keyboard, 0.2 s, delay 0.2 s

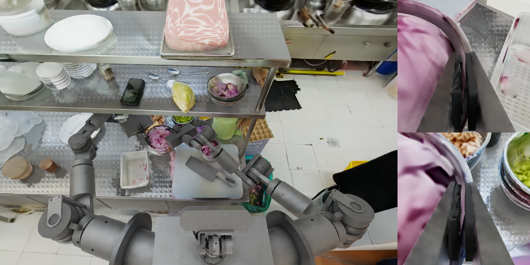R -157 1028 683, -49 57 66, 81 1 59, 3. L -288 1021 594, 45 64 -62, -81 0 -59, 3. Camera 1184, 0 84 55, 100 0 0

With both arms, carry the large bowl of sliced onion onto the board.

R> a1 s1 x3 L> x3
